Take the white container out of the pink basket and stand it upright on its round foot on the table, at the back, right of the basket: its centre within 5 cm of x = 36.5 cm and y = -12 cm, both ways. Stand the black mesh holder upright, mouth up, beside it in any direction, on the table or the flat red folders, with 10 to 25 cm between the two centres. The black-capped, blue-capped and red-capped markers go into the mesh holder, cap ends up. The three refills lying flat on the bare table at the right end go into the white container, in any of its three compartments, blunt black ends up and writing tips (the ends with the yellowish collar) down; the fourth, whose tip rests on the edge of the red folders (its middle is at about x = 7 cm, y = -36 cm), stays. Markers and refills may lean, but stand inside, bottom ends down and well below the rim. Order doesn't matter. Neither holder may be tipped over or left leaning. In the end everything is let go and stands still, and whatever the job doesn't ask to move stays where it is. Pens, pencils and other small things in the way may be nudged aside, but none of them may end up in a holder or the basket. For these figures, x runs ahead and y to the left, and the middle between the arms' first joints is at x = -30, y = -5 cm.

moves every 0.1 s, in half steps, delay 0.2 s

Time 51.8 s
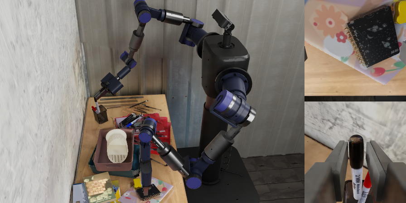C534 R409782671428549452442495581017e486657700 L490800509498600503490497599090e547787508

R500528500
R500528500
R500530500
R500530500
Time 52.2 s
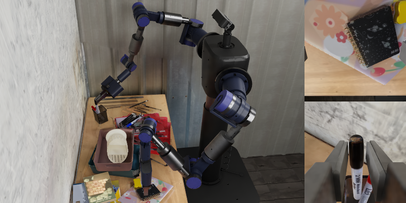C534 R409787671428549452442495581017e484663700 L490800509498600503490497599090e547787508

R500530500
R502530500
R502528500
R500528500
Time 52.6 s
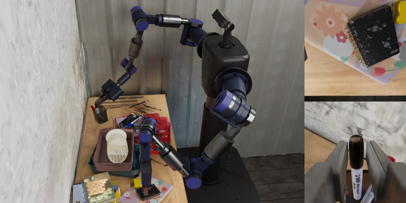C534 R409793671428549452442494581017e482668699 L490800509498600503490497599090e547787508

R500524500
R500522500
R500512500500500500514
R500504500500500500510
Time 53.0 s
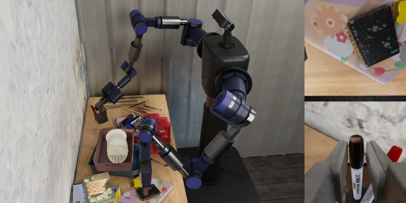C534 R409799671428550452442494581017e481673698 L490800509498600503490497599090e547787508

hold
hold
hold
hold
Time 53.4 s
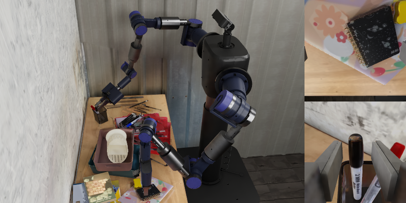C534 R409800671428549452442494581028e481673698 L490800509498600503490497599090e547787508

hold
R520456516
R541414529
R555402508509496487500
R568412487521494476500
R571410475525492474500
R573412476525492473500
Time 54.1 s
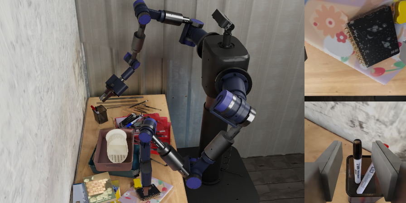C534 R418785674432557454440494580028e488655701 L490800509498600503490497599090e547787508

R538444486514494485500
R505478494
hold
hold
